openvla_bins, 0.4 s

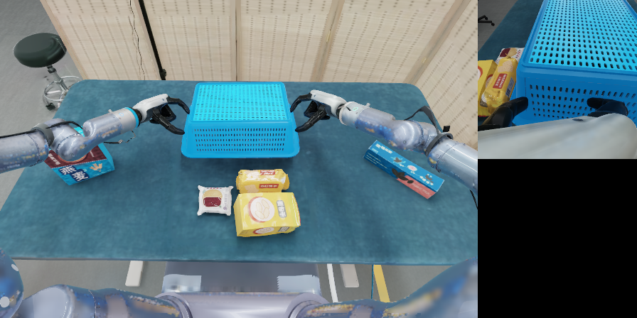R 165 -113 764, -84 39 38, -7 -77 63, 74, tips -7 84 130, -16 145 142, -21 81 86, -34 82 69, -52 82 66. L -159 -107 769, 86 38 34, 9 -77 64, 77, tips -5 79 133, 7 145 145, 16 75 90, 28 82 72, 46 81 66. Camera 704, 0 -58 -82

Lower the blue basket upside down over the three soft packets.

131 139 92 127 128 125 200 128 128 128 128 128 128 128 128 128 128 128 128 128 128 128 129 140 91 128 128 127 209 128 128 128 128 128 128 128 128 128 128 128 128 128 128 128
